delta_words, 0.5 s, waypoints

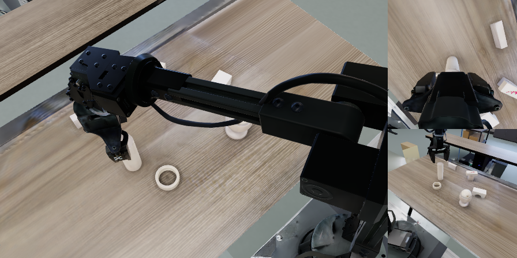R -113 437 215, -1 100 0, -21 0 98, 56. Camera 554, 0 89 46, 100 0 0

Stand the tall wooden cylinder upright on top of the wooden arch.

R right 4 down 28 away 4 tipnear 1 tipright 1
